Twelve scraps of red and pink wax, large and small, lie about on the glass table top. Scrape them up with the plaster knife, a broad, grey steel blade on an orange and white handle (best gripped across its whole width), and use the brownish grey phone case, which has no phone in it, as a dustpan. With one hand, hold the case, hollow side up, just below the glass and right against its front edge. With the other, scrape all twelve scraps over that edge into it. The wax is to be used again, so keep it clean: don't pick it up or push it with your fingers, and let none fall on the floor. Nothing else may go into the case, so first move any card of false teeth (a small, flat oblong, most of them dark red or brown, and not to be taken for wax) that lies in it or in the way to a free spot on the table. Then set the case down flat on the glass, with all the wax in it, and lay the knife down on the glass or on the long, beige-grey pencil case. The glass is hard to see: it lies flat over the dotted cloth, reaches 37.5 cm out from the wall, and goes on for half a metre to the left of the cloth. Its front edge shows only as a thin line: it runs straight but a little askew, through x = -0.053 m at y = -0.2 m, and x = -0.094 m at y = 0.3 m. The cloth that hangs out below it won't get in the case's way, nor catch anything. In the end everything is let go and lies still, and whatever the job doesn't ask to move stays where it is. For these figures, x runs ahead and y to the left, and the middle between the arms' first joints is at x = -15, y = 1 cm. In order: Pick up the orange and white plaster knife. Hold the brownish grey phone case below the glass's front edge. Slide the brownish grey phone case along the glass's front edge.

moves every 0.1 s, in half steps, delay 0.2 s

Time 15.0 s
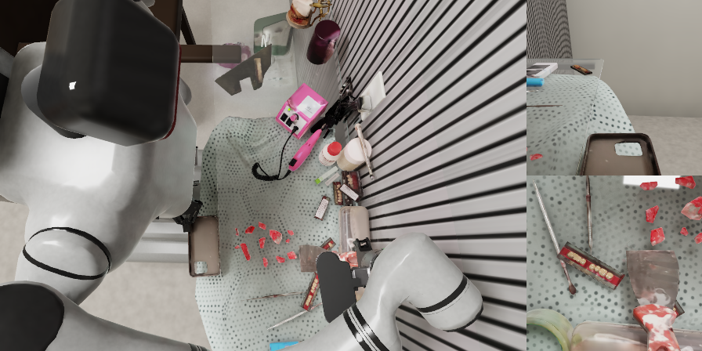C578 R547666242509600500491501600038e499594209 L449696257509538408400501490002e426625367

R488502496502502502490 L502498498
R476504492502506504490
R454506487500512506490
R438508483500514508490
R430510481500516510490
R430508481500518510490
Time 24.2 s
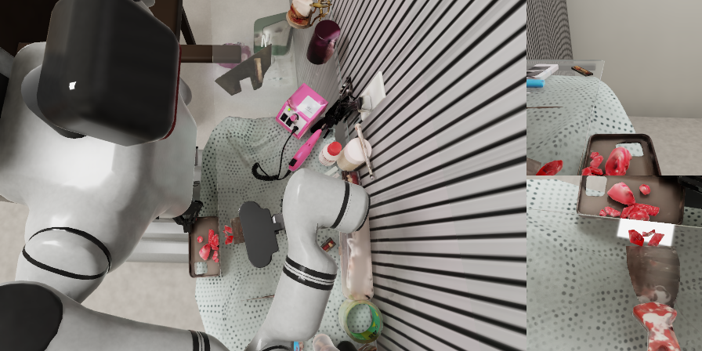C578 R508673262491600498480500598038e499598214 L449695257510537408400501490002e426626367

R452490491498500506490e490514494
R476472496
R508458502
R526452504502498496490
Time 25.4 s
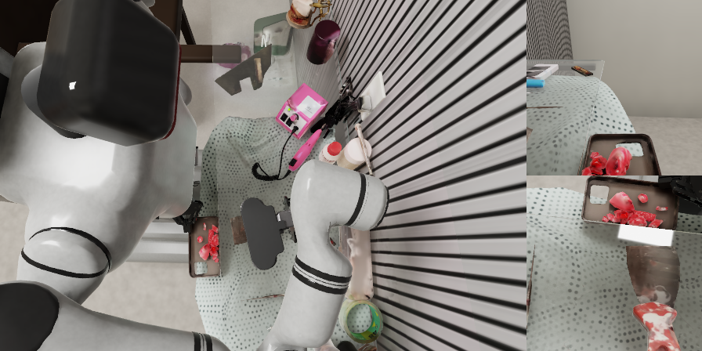C578 R511664262492600498480500598038e502592215 L449695257510537408400501490002e426626367

R500502496502506502490 L496500500
R500506494504514504490 L492500500498498500499
R498512486508530508490 L486500500
R496518478510542514490 L482502498
R495524468510554518490 L484504512
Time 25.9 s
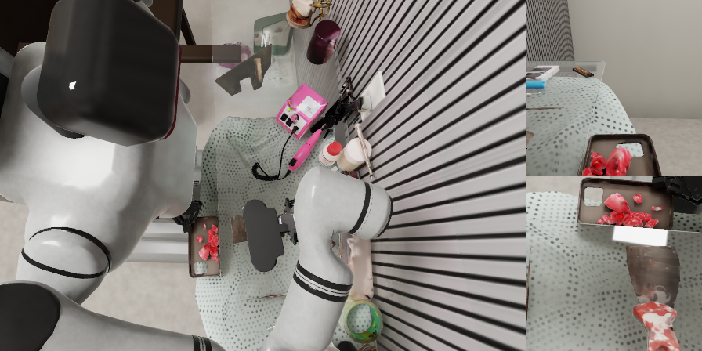C578 R511665261490599501487498599038e501593212 L449695257511537408401502489002e425625367

R495528468512562520490 L488502526
R493530466514562520490 L489502548
R493528464514562520490 L487500560500500500499
R493528464514562520490 L485492566e477474532
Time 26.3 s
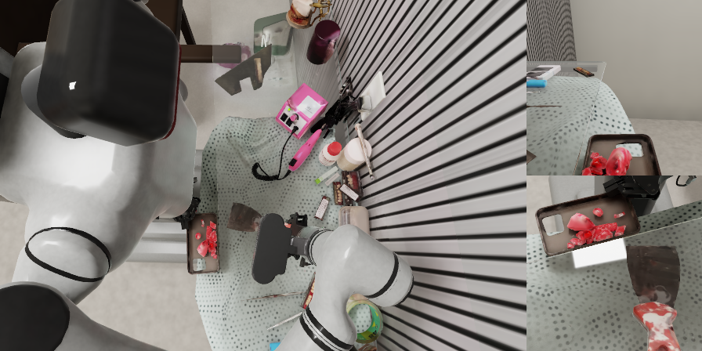C578 R510670256481597516527490596038e494598203 L448695260511536407401501489002e423624368

R495528466514562520490 L485480562
R493530466514564520490 L483474560
R493528466514564520490 L483474562
R493528464514562520490 L485480548
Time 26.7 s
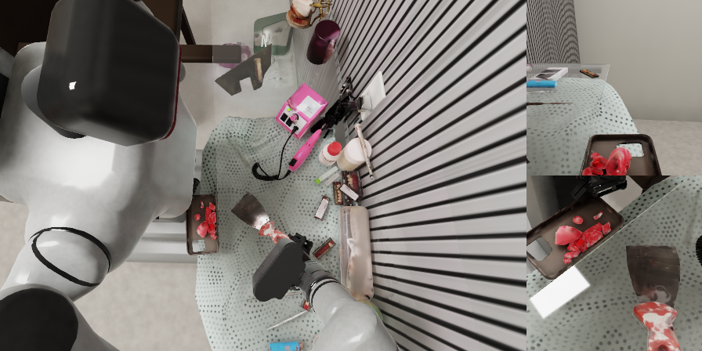C578 R509676249479591535568488572038e482604193 L447691272512535407401502488002e420619375

R495528466514562518490 L487488534
R495526470514556518490 L490494518
R496522474512550516490 L490500508
R498514484508534510490 L492500502
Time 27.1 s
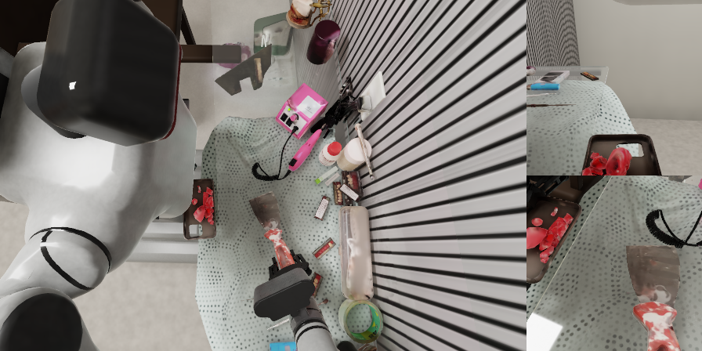C578 R508681242487585551594494534038e468608187 L446687280512536407401502488002e418614381

R498510490506520506490e476516504 L492500502
R502502498504510504490e488512506 L492500502
R496502502 L492500502
L494500500
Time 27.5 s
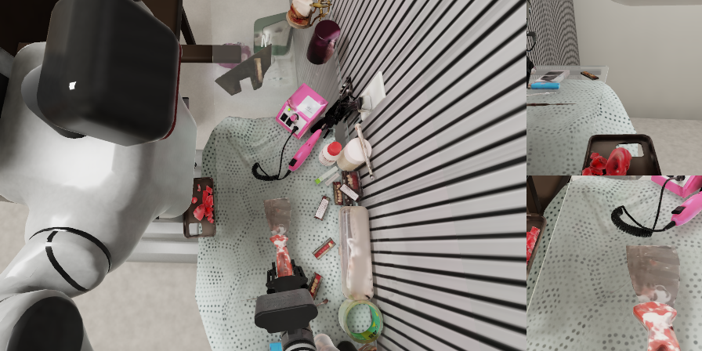C578 R508684238494581558599499513038e461611187 L446687281512536407401502488002e418613382

L496500500
hold
hold
hold
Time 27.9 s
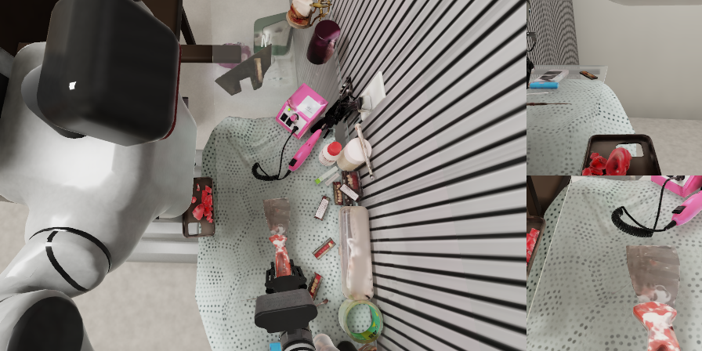C578 R508684238493581558599500512038e461612187 L445687281511536407401501488002e419613382

hold
R500514500 L514500500
R500528498 L530500501
R500528500 L562504501
R500522502 L588506500
R500516502 L596506492
R500514500 L590508488
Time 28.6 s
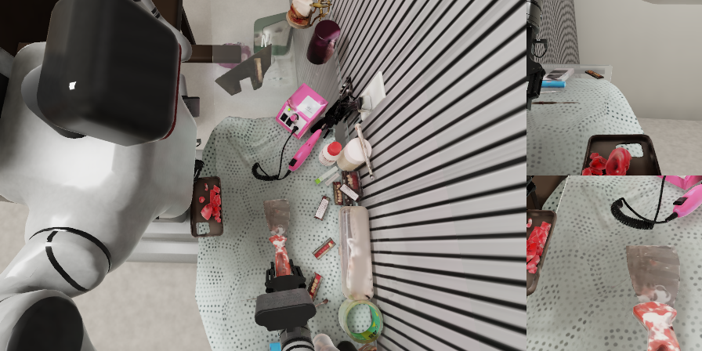C578 R508689238493581558599500512038e462613188 L453687281511536407401500489002e424615383

R500508500 L564508491
L540508493e520516484
L518510498e504514484
L506510496
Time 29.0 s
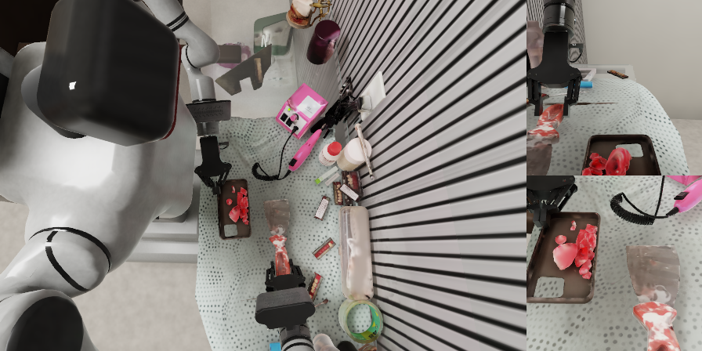C578 R508691238493581559599500512038e462614189 L468689280511536407401501488002e435619383

L500508498
hold
hold
hold
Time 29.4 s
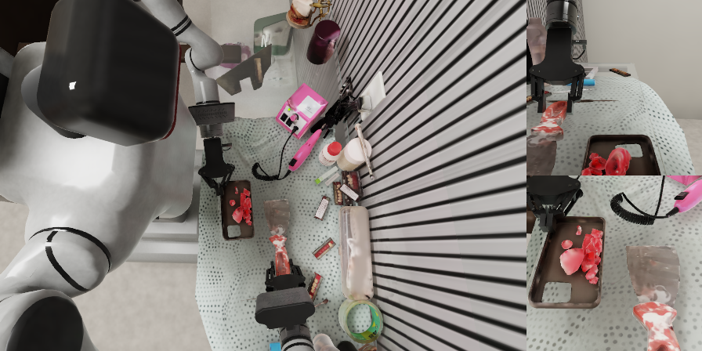C578 R508691238493581559599500512038e462614189 L470690279511536407401501489002e435621381

R500500500500502498521 L502502500498500500515
R500500500500502498521 L502502500498500500515
R500502498500500500518 L502500500500500500511
R502500500
hold
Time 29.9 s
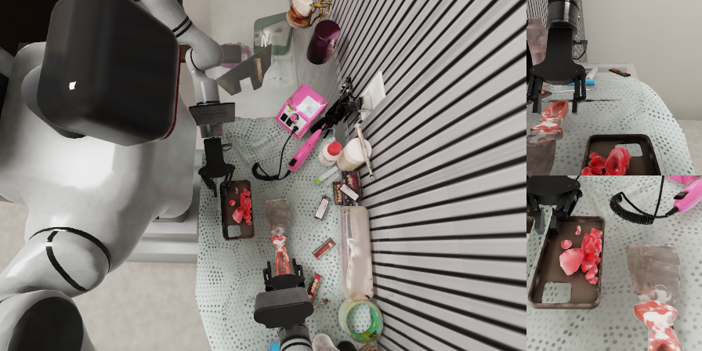C578 R508691238494581559599499511055e461614189 L470691279511535407401501489015e435621381

hold
hold
R500488496 L498492512
R500478492 L496486526
R506454472 L493470558
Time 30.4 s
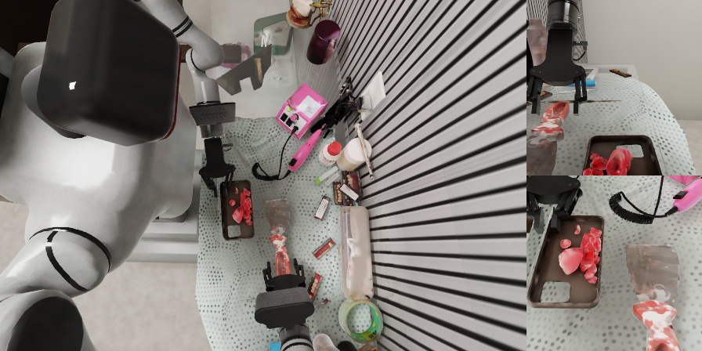C578 R508691238494581559599499512057e461613189 L470690279511535407401501489016e435620381

R505436458 L489460584
R509436442500500500508 L486464600502498502540
R509442434500500500508 L484466602502498500540
R509460448498502498505 L487476574500500500537
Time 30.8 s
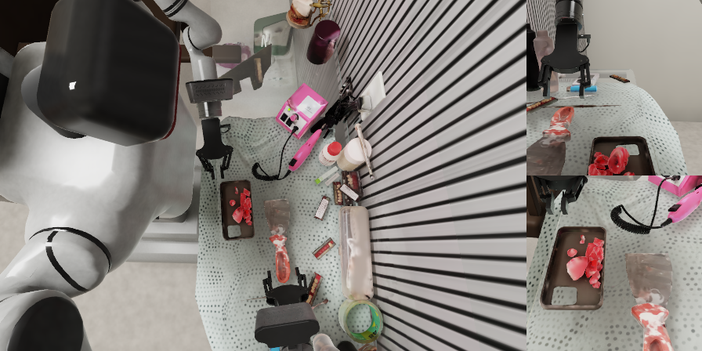C578 R508681233493580559599499512059e461609185 L469684292511535407401502489022e433614389

R507474468 L491486544500500502518
R504488486 L496494520500500502508e488494500
R504496494 L498498508e488500496
L496500498
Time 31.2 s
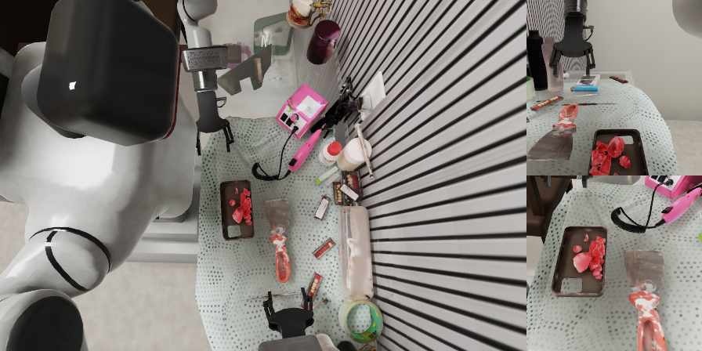C578 R509674224494581559599499511065e462604181 L467679305511535407401502488064e430607394

hold
hold
hold
hold
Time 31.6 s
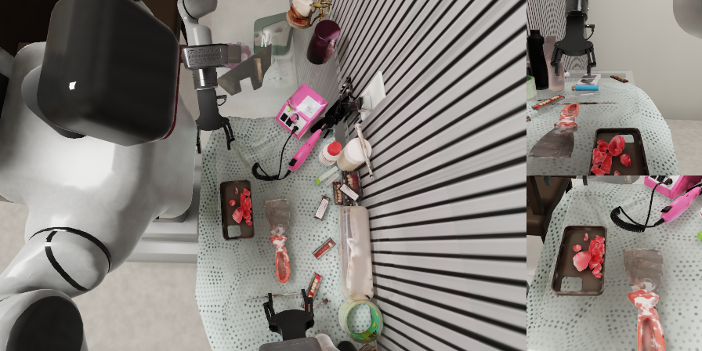C578 R509674224494581559599499511065e462604181 L467679306511535407401501488065e429607394

hold
hold
hold
hold
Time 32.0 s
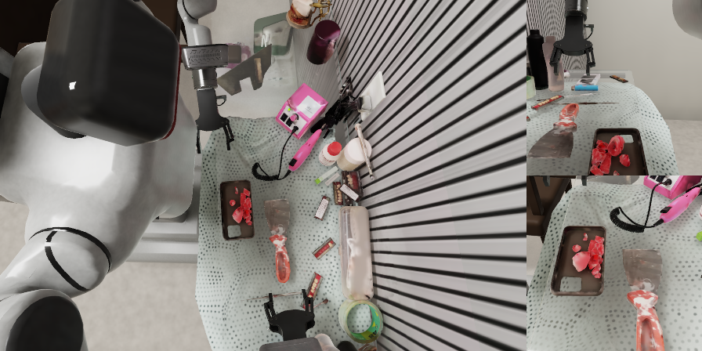C578 R510673223494581559599499511065e462604181 L467679306511535407401501488065e429607394

hold
hold
hold
hold
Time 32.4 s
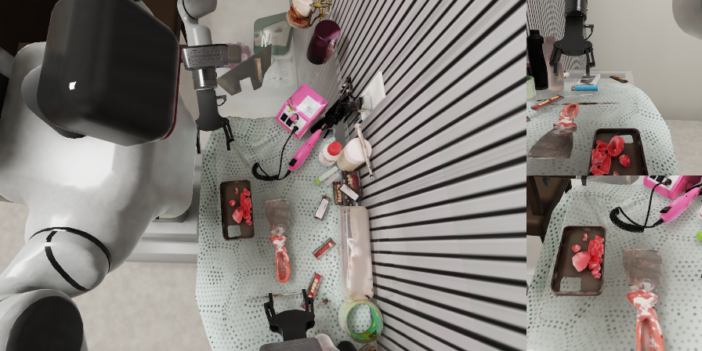C578 R510673223494581559599499511065e462604181 L467679306511535407401501489065e429607394

hold
hold
hold
hold
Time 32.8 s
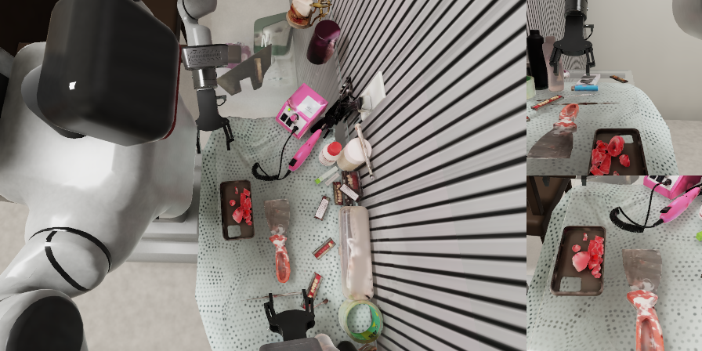C578 R510673223494581559599499511065e462604181 L467679306511535407401501489065e429607394

done
